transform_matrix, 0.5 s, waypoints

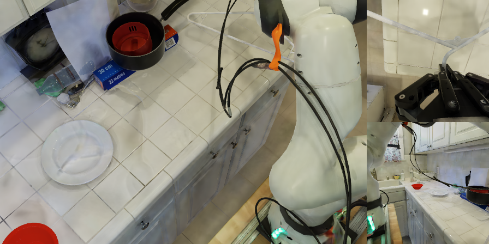R 480 -511 99, 2 -3 -100, 99 17 1, 7. Camera 14 410 1077, 33 -35 -87, -73 -69 0
matrix: -0.171 0.985 0.020 0.480 0.985 0.171 -0.027 -0.511 -0.030 0.015 -0.999 0.099; gripper: 0.007

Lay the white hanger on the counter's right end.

matrix: -0.067 0.998 0.003 0.542 0.998 0.067 -0.021 -0.509 -0.022 0.002 -1.000 0.030; gripper: 0.000
